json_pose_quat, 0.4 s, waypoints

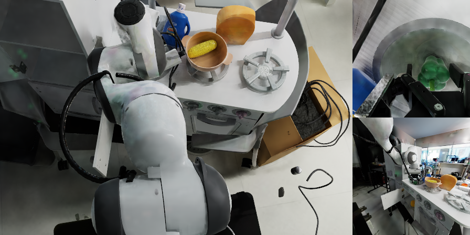R 777 -7 251, 16 -6 -99, -33 94 -11, 64. Camera 231 -27 1268, 33 -4 -94, -13 -99 0
{"arm": {"position": [0.777, -0.007, 0.251], "rotation": [0.072, -0.173, 0.981, -0.041], "gripper": 0.064}}

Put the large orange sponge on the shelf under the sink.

{"arm": {"position": [0.763, -0.020, 0.356], "rotation": [0.081, -0.091, 0.991, -0.050]}}
